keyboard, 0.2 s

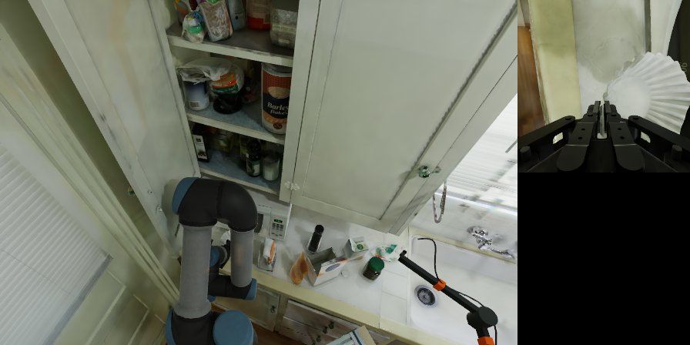R -129 1229 562, 18 88 44, 33 -48 81, 4. Camera 1322, 0 76 65, 100 -1 0

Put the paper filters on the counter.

> d23 r48 s13 k1 e4 l2 x4
